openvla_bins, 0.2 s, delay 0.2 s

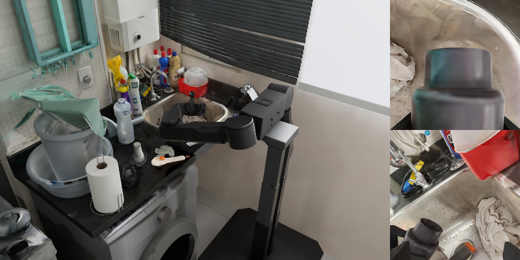R 182 -172 2024, -70 -31 65, 65 12 75, 65. L 31 -111 2065, 59 8 81, 81 1 -59, 54. Camera 1097, 0 -83 -56

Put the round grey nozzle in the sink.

131 127 130 133 131 128 180 112 141 151 103 87 118 34
